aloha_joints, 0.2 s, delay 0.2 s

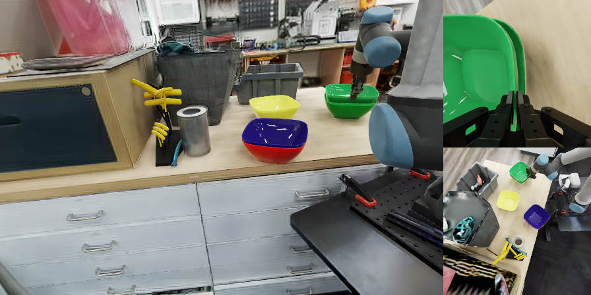R joints -220 -79 129 -162 -92 95, 476 -236 120, 27 -27 -93, -65 66 -38, 3. Camera -99 562 397, 81 -32 -48, -40 -91 -8
[-3.842, -1.384, 2.259, -2.828, -1.602, 1.659, 0.04]

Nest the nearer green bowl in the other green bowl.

[-3.846, -1.369, 2.269, -2.851, -1.598, 1.650, 0.42]
